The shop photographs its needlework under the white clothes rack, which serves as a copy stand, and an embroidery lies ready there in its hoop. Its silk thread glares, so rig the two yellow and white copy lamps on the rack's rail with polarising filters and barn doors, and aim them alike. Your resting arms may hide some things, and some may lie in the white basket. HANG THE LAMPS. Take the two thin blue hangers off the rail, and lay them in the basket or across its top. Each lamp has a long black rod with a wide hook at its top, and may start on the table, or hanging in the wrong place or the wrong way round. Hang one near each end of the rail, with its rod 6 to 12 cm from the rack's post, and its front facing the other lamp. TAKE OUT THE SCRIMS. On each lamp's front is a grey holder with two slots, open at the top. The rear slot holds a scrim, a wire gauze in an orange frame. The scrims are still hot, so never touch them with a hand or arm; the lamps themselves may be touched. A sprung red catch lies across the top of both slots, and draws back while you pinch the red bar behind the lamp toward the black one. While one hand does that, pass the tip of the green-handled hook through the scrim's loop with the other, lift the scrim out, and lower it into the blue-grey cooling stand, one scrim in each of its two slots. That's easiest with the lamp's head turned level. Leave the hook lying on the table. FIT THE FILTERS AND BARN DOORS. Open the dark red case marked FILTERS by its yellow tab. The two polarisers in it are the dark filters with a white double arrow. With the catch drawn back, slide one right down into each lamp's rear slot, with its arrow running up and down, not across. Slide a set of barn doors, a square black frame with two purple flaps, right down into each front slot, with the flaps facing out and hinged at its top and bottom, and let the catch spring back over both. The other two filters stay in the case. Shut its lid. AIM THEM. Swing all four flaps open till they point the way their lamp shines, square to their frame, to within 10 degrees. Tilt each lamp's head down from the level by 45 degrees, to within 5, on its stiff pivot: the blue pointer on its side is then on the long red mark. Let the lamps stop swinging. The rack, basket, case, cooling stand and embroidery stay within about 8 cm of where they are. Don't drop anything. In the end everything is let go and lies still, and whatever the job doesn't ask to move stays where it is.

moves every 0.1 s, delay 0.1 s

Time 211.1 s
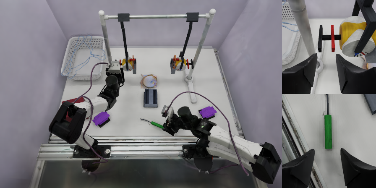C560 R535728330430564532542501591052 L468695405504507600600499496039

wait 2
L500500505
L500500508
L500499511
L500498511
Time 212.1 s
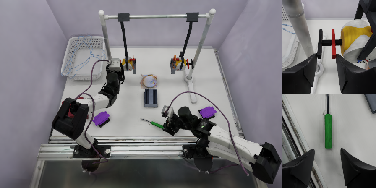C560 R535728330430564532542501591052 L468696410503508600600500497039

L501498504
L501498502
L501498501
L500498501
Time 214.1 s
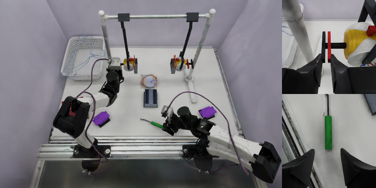C560 R534729331430564532541500591052 L468696411504507600600499497017

R489522506
R492521504
R493513503501501503500
R495511503501502503500
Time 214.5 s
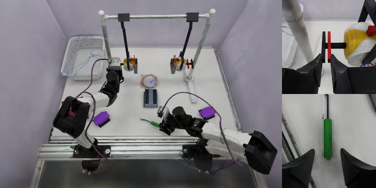C560 R531734333431565531541500591052 L468696411504507600600499497017

R497513502
R498515501
R499517500
R499517499
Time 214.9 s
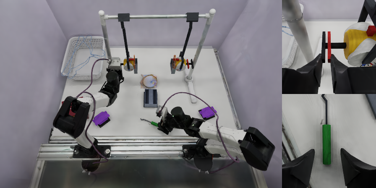C560 R529736334430564532542500591052 L468696411504507600600499497017

R500514499
R501512498
R503510498
R504509497
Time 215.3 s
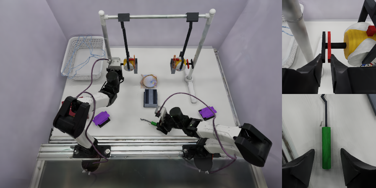C560 R527737335429563533542500591052 L468696411504507600600500496017

R505511496
R506512496
R506510496
R503505498
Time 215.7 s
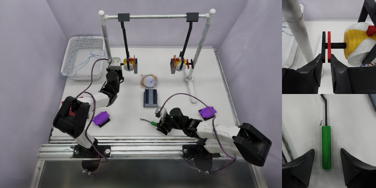C560 R528739334430564532542500591052 L468696411504507600600500496017

hold
hold
R501501500500500499460
R501501499500500499460
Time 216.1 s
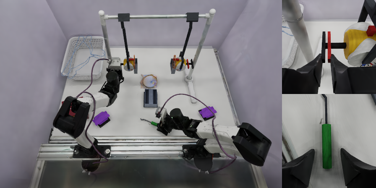C560 R528739334430563532542501591042 L468695411504507600600500496017

R501501499500500499460
R501501499500499499484
R501501499499499499485
R501501499499499499485
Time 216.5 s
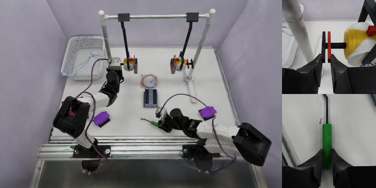C560 R528739334430563533543500590016 L468695411504507600600500496017

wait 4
R500487500500500500490
R499472501501500501490
R500455507502499501490
R500439516505499503490
R501444528506498501490
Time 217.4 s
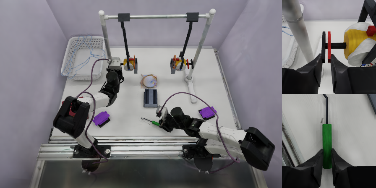C560 R529730335430563534543500590016 L468695411504507600600500496017

R504458533506497499490
R505473533505495497490
R504472540506494498490
R501462548510493500490
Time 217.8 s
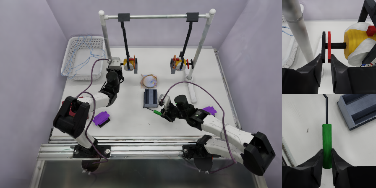C560 R532721346433564537545495589016 L468695411504507600600500496017

R499451557513492502490
R497447560515491502490
R498449560515491502490
R499451559515491501490
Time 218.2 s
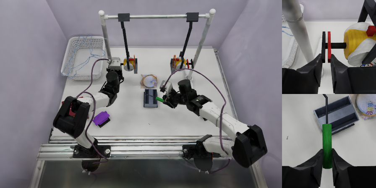C560 R535709365433561543544486589016 L468695411504507600600500496017

R500451558515492501490
R500450558515492501490
R499449558515492501490
R500450558515493501490
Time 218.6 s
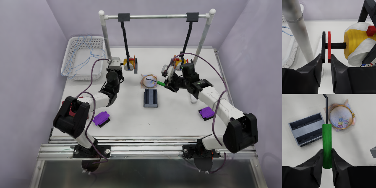C560 R537696384433557547541476588016 L468695411504507600600500496017

R491459546512493501490
R484468533509494501490
R480476521506495501490
R479480514505496501490
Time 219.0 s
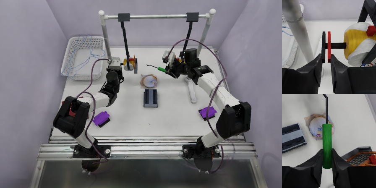C560 R537688398432554550539469587016 L468695411504507600600500496017

R483482510504496502490
R484485508504498502490
R485487508504498502490
R484488507504499502490
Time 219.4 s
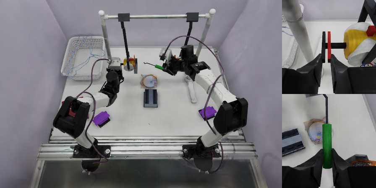C560 R533687399431554548537469587016 L468695411504507600600500496017

R484487508504499502490
R485487509505500502490
R485485510505500502490
R486486510505501502490
